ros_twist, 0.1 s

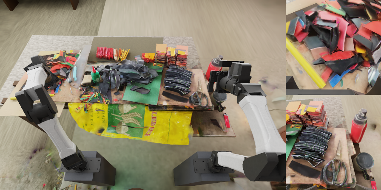R 336 -343 219, 74 0 -68, -1 -100 -1, 74. L 441 585 63, 33 42 -84, 81 -59 2, 50. Camera -119 29 879, 53 0 -85, 0 -100 1

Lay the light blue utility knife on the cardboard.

right_twist: {linear: {x: 0.000, y: 0.000, z: 0.000}, angular: {x: 0.00, y: 0.00, z: 0.00}}
right_gripper: {position: 0.074}
left_twist: {linear: {x: 0.109, y: -0.081, z: -0.012}, angular: {x: 0.11, y: -0.08, z: -0.63}}
left_gripper: {position: 0.050}
